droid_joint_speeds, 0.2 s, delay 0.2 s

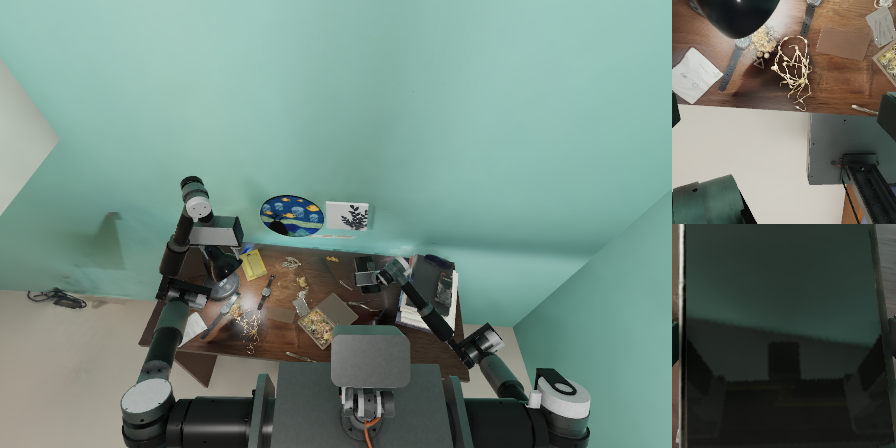R joints 137 -88 -131 -84 16 93 34, 562 -96 97, 50 6 -87, 12 -99 0, 79. L joints -146 -76 114 -112 -65 149 -62, 460 381 401, -1 -1 -100, -3 -100 1, 82. Camera -102 60 1281, 62 -2 -79, 0 -100 3

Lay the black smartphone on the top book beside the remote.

[-0.16, 0.33, 0.27, -0.49, -0.08, 0.38, 0.27, 0.20, 0.00, 0.00, 0.00, 0.00, 0.00, 0.00, 0.00, 0.00]
